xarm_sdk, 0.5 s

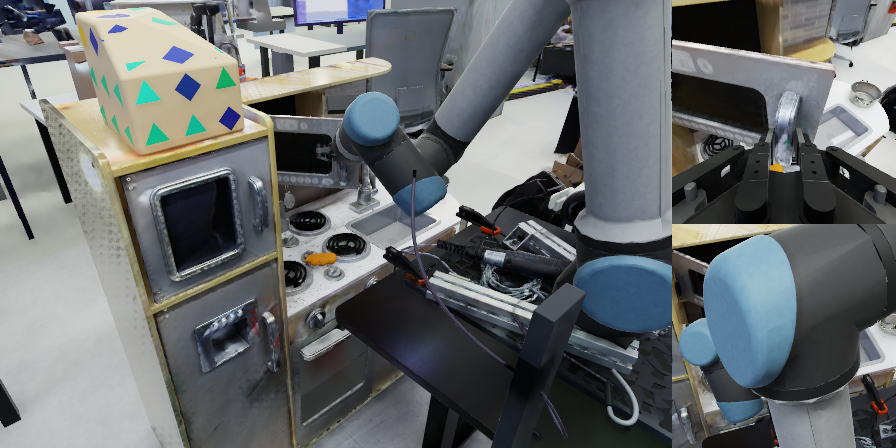R 497 143 339, 71 -44 -56, -52 -85 0, 19. Camera -151 709 703, 65 -55 -52, -64 -77 0
arm.set_servo_cartesian([496.9, 143.0, 338.6, 179.8, -56.2, -31.4])
arm.set_gripper_position(190)

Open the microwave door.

arm.set_servo_cartesian([486.3, 159.7, 338.6, 179.9, -56.1, -33.5])
arm.set_gripper_position(1)
